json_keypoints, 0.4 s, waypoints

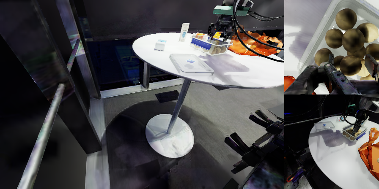R 655 -242 49, 0 -1 -100, 94 33 -1, 57. Camera 300 522 226, 63 -44 -64, -54 -84 4
{"arm": {"points": [655.8, -241.2, 169.4, 618.9, -254.7, 49.7, 691.5, -229.4, 49.2]}}

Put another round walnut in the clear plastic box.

{"arm": {"points": [650.7, -251.6, 278.8, 613.8, -264.2, 158.9, 686.6, -239.6, 158.6]}}
